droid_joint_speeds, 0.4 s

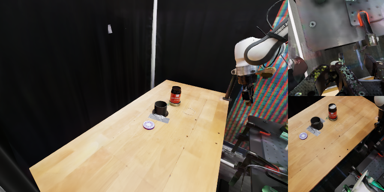R joints -14 -5 -15 -155 -9 129 -10, 249 -163 113, -38 8 -92, 21 98 -1, 40. Camera 363 662 460, 55 -69 -48, -78 -63 1

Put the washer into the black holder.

[-0.14, 0.13, -0.14, -0.01, -0.12, 0.05, -0.12, 0.54]
